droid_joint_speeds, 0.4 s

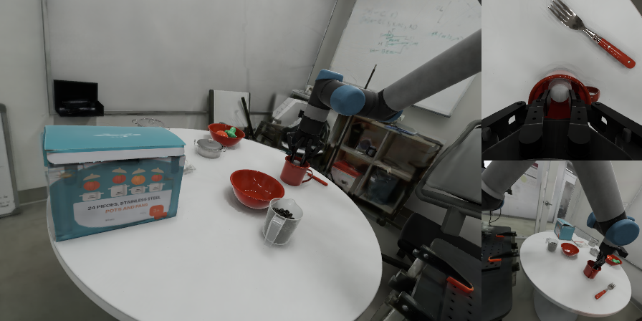R joints -215 -48 90 -133 -90 21, 629 -280 88, 1 0 -100, -83 -56 0, 26. Camera 270 497 402, 56 -72 -42, -69 -68 25

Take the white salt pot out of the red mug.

[0.00, -0.42, -0.07, 0.50, 0.00, -0.06, 1.00]
